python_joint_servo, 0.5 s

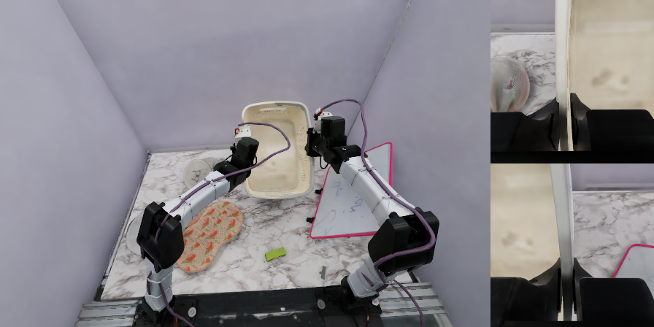R joints 8 96 89 -23 3 5, 489 -249 253, 86 5 -50, 3 -100 -5, 10. L joints -41 115 102 -15 -32 -20, 492 9 215, 91 -5 -41, -3 -100 6, 12. Camera -66 15 822, 65 -1 -76, -5 -100 -3
right.servo_j([0.142, 1.675, 1.560, -0.397, 0.059, 0.081])
right.gripper.move(0.010)
left.servo_j([-0.711, 2.013, 1.778, -0.260, -0.567, -0.353])
left.gripper.move(0.012)

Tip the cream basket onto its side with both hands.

right.servo_j([0.110, 1.676, 1.230, 0.393, -0.012, 0.025])
right.gripper.move(0.000)
left.servo_j([-0.711, 2.113, 1.560, 0.619, -0.714, 0.006])
left.gripper.move(0.000)
